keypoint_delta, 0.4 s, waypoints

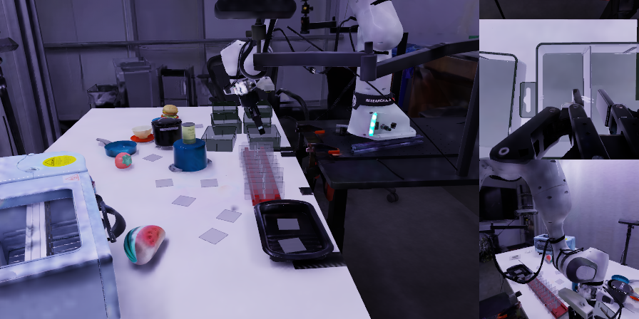R 83 489 1484, 36 93 3, 6 1 -100, 22. Camera 534, 0 38 92, 100 0 0

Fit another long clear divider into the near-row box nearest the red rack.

R500480500500500496500500504
